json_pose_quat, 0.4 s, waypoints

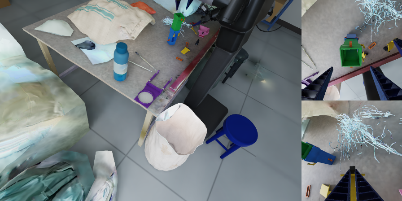R 309 -155 135, 66 36 -65, 15 -92 -36, 11. L 363 34 298, 1 0 -100, -33 -94 0, 84. Camera -246 1158 868, 29 -51 -81, -72 -67 17
{"right": {"position": [0.309, -0.155, 0.135], "rotation": [0.201, -0.909, 0.000, -0.365], "gripper": 0.011}, "left": {"position": [0.363, 0.034, 0.298], "rotation": [0.000, -0.986, 0.168, -0.005], "gripper": 0.084}}

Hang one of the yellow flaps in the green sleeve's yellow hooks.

{"right": {"position": [0.297, -0.111, 0.169], "rotation": [0.295, -0.820, -0.138, -0.470], "gripper": 0.000}, "left": {"rotation": [0.001, -0.986, 0.168, -0.006]}}
